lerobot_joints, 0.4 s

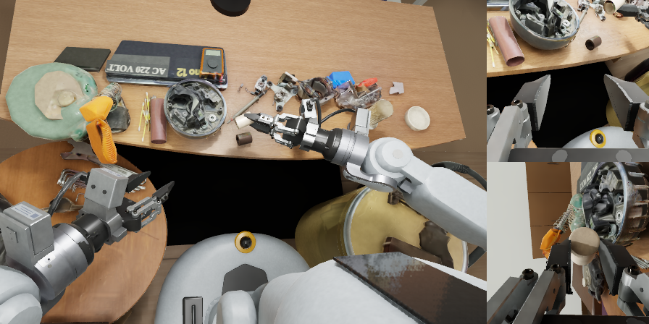R joints -50 44 -21 106 120 -18 -1, 393 58 135, 38 89 -24, -8 -23 -97, 26. L joints 79 28 27 -134 -84 -38 5, 257 242 159, 60 -56 -58, -43 -83 36, 54. Camera 149 201 705, 25 -21 -95, -5 -98 20
{"right_j1.pos": -49.8, "right_j2.pos": 43.9, "right_j3.pos": -21.1, "right_j4.pos": 106.4, "right_j5.pos": 120.4, "right_j6.pos": -18.1, "right_j7.pos": -1.0, "right_grip.pos": 26, "left_j1.pos": 78.8, "left_j2.pos": 27.6, "left_j3.pos": 27.1, "left_j4.pos": -134.3, "left_j5.pos": -84.2, "left_j6.pos": -38.4, "left_j7.pos": 4.8, "left_grip.pos": 54}

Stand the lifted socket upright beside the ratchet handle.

{"right_j1.pos": -49.9, "right_j2.pos": 49.0, "right_j3.pos": -21.2, "right_j4.pos": 99.7, "right_j5.pos": 126.0, "right_j6.pos": -23.1, "right_j7.pos": -8.0, "right_grip.pos": 14, "left_j1.pos": 71.1, "left_j2.pos": 26.6, "left_j3.pos": 23.5, "left_j4.pos": -133.8, "left_j5.pos": -83.1, "left_j6.pos": -30.5, "left_j7.pos": 9.3, "left_grip.pos": 56}
